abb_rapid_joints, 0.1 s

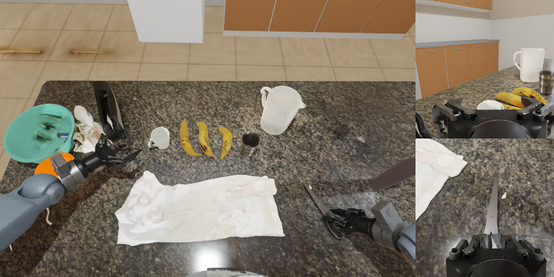R joints -152 25 92 122 51 -29 -23, 290 -382 35, 41 28 -87, 56 -83 0, 35. L joints 140 6 -73 -95 -79 -27 31, 512 289 157, 67 -71 -21, -73 -69 0, 103. Camera 109 31 889, 49 0 -87, 0 -100 0
T_ROB_R: MoveAbsJ [-152.4,24.6,92.5,122.5,50.8,-28.7,-23.3], vmax, fine, tool0;
T_ROB_R: g_MoveTo 35.0;
T_ROB_L: MoveAbsJ [139.7,5.7,-73.3,-95.1,-79.5,-27.4,30.8], vmax, fine, tool0;
T_ROB_L: g_MoveTo 102.9;

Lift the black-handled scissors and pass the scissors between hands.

T_ROB_R: MoveAbsJ [-152.2,24.1,92.6,122.3,50.8,-28.6,-23.8], vmax, fine, tool0;
T_ROB_R: g_MoveTo 0.0;
T_ROB_L: g_MoveTo 103.1;
